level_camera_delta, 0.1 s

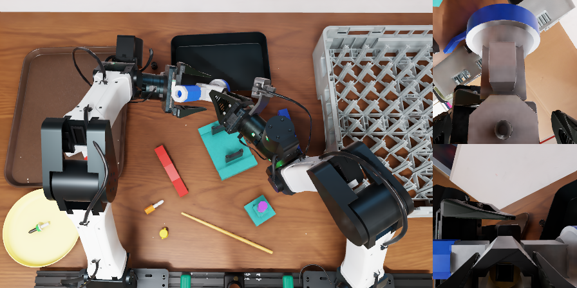R 1 739 381, -69 1 72, 47 77 44, 36. L -34 749 396, 95 30 5, 13 -56 82, 72. Camera 898, 0 94 34, 100 0 0

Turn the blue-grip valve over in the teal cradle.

R500500500500500500464 L499501502500499501501
